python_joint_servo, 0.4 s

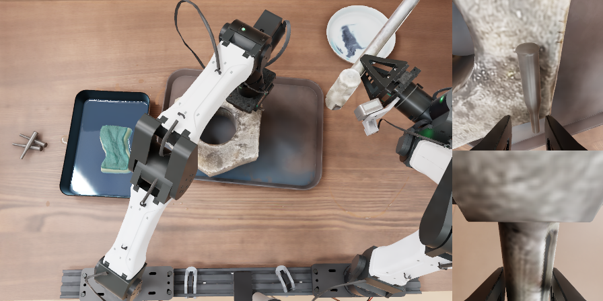R joints -22 101 41 64 -67 -91, 416 -246 238, 70 72 4, -10 4 99, 31. L joints -34 137 130 -80 9 -88, 388 -34 111, -5 -17 -98, 82 -57 6, 25. Camera 28 40 913, 30 -1 -95, -2 -100 1
right.servo_j([-0.379, 1.754, 0.724, 1.122, -1.177, -1.592])
right.gripper.move(0.031)
left.servo_j([-0.590, 2.400, 2.269, -1.388, 0.162, -1.540])
left.gripper.move(0.025)

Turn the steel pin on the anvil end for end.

right.servo_j([-0.436, 1.779, 0.694, 1.106, -1.223, -1.566])
right.gripper.move(0.000)
left.servo_j([-0.635, 2.289, 2.187, -1.331, 0.089, -1.558])
left.gripper.move(0.026)
